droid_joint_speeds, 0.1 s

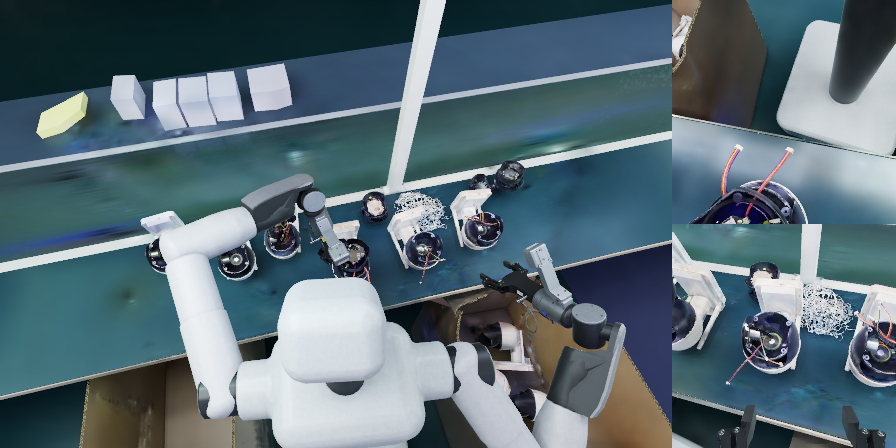R joints -53 29 79 -126 33 43 68, 259 -428 290, 76 32 -57, 37 -93 -2, 70. L joints -100 18 113 -78 -30 -22 -70, 379 -24 187, -28 -26 -92, -35 92 -16, 21. Camera -131 18 1223, 53 -4 -85, -9 -100 -1

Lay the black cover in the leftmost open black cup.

[0.00, 0.00, 0.00, 0.00, 0.00, 0.00, 0.00, 0.00, -0.02, 0.10, 0.02, -0.11, 0.02, 0.01, 0.02, 0.69]
